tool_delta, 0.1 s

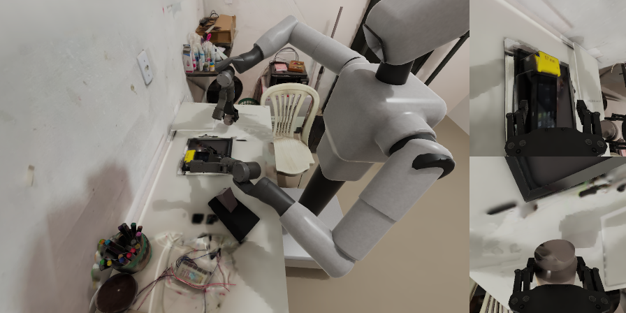R -26 635 815, 3 99 14, -94 -3 34, 60. L -123 618 519, -63 49 61, 8 -74 67, 72. Camera 721, 0 76 65, 100 0 0

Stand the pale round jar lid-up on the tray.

R512506494499510502459 L500500500500500500501
